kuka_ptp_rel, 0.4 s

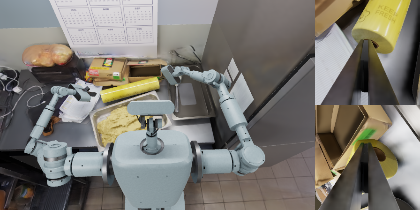R joints 20 98 -48 -36 -20 -23 -129, 775 -68 104, 42 53 -74, -47 -57 -67, 0. L joints 26 50 -57 -82 -72 67 32, 616 439 117, 43 -48 -76, -75 -66 0, 0. Camera -198 -9 1271, 52 -2 -85, -2 -100 1

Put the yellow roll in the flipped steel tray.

R: PTP_REL {A1 -2.20, A2 0.30, A3 0.46, A4 1.39, A5 -0.40, A6 0.68, A7 -0.87}
L: PTP_REL {A1 1.61, A2 0.72, A3 0.32, A4 1.40, A5 0.39, A6 -2.14, A7 1.60}
